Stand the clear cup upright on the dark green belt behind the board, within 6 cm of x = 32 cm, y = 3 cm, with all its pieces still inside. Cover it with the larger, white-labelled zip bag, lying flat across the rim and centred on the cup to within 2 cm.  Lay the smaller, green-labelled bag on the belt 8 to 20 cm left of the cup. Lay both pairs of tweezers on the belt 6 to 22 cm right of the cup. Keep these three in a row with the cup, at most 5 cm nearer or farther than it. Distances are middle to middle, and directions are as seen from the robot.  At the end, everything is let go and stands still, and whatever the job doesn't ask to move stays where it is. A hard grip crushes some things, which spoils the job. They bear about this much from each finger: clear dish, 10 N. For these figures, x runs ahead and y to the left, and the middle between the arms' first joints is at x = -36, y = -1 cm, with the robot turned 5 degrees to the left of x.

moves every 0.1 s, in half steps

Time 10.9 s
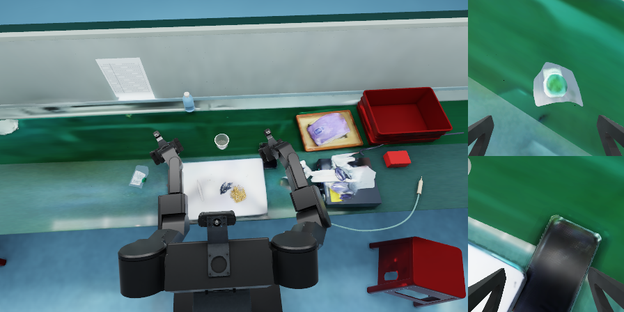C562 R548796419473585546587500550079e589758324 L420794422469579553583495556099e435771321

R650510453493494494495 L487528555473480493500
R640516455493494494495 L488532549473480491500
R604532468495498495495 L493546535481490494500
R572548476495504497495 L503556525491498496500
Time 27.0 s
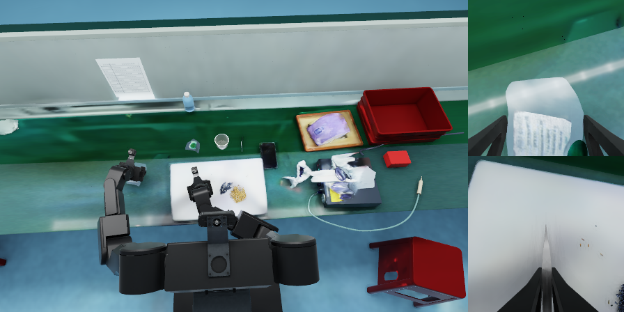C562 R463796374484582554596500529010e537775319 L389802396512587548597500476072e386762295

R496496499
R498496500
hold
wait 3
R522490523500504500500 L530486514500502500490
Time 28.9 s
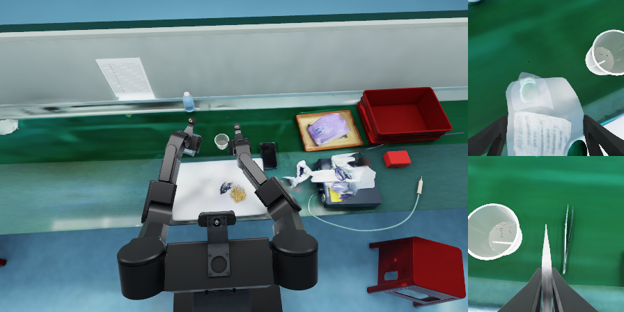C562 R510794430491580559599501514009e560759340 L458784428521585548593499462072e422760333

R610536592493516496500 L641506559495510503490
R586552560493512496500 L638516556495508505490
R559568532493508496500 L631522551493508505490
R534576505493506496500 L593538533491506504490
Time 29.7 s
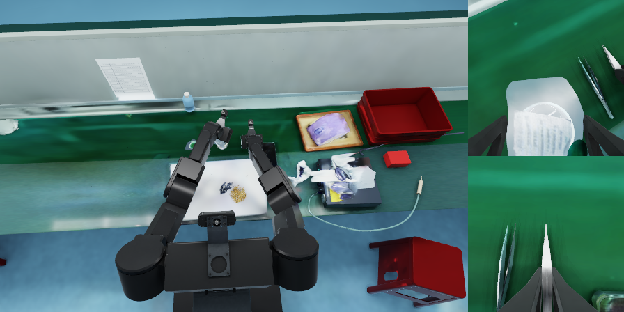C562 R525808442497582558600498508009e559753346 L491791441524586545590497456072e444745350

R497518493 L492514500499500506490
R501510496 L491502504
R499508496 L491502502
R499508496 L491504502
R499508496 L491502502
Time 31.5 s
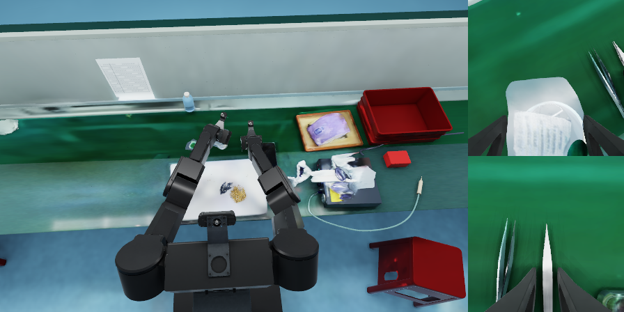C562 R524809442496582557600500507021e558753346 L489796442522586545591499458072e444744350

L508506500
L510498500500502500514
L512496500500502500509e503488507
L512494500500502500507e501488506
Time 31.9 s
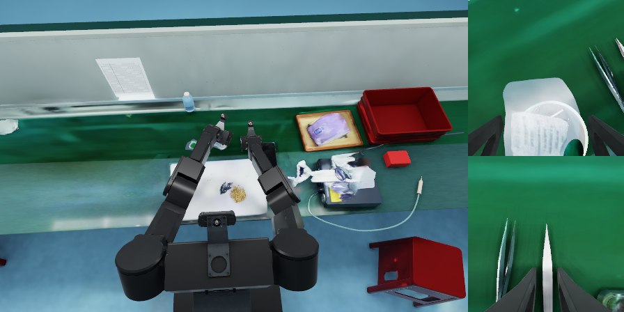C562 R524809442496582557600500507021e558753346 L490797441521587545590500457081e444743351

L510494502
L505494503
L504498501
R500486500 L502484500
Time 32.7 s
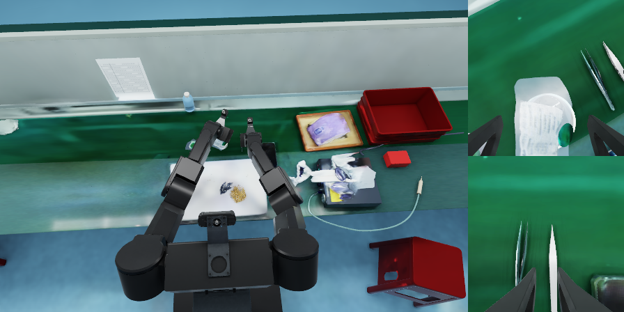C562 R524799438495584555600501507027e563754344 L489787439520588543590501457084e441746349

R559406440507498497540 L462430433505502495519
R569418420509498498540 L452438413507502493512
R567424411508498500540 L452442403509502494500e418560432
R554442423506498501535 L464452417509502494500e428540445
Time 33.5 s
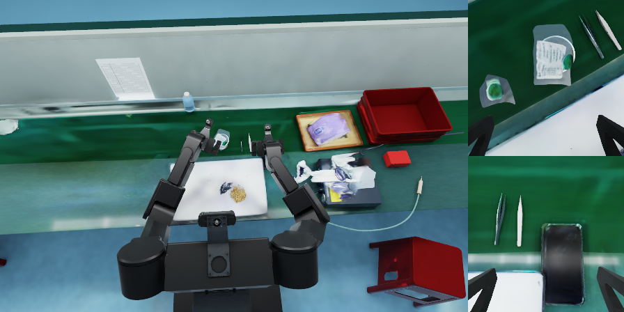C562 R540782418496582557600500508099e585758328 L474775418521587545590501457099e423760334

R507496497 L508500491
R507496497 L510500492
R507498497 L510500492
R507498497 L508500491
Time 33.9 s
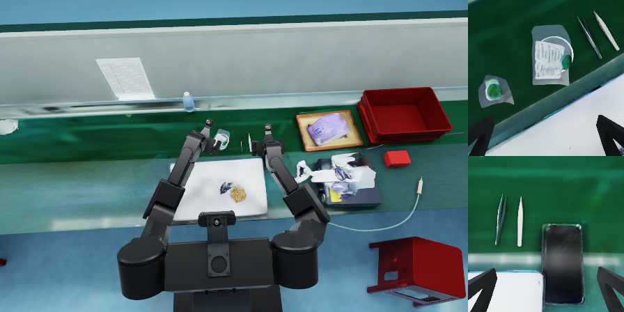C562 R541782418495582557600500508099e585758328 L475774417522587545590500457099e423760334

R507502497 L505502495
L503502496
hold
hold
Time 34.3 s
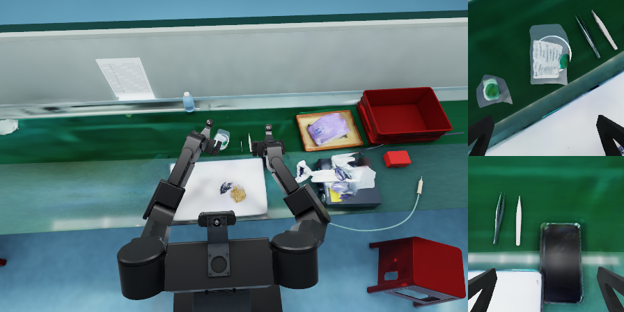C562 R541782417496582557600500508099e586758328 L475775417522587545590499457099e423760333

hold
hold
hold
hold
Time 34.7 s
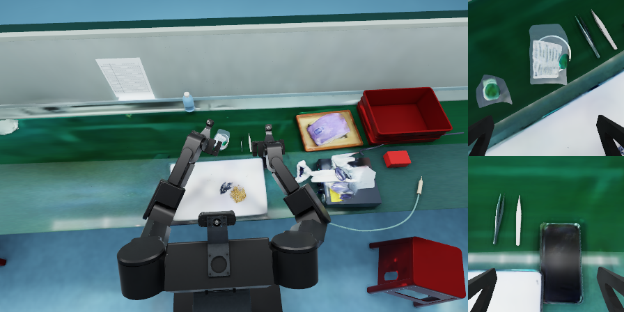C562 R541782417496582557600500508099e586758328 L475775417522587545590499457099e423760333

hold
hold
hold
hold
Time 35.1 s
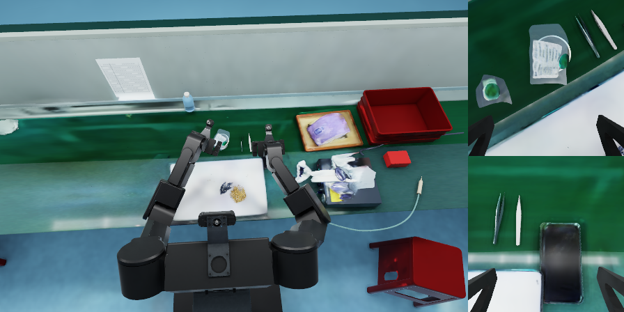C562 R541782417496582557600500508099e586758328 L475775417522587545590499457099e423760333

hold
hold
hold
hold
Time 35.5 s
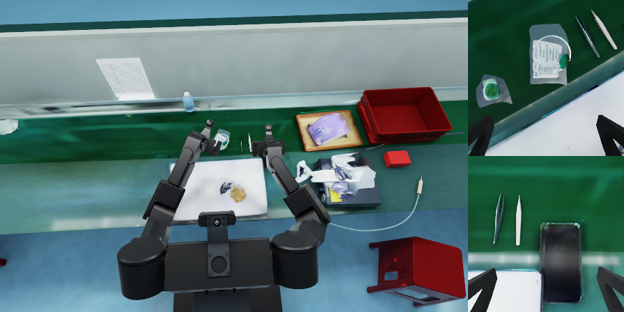C562 R541782417496582557600500508099e586758328 L475775417522587545590499457099e423760333

done
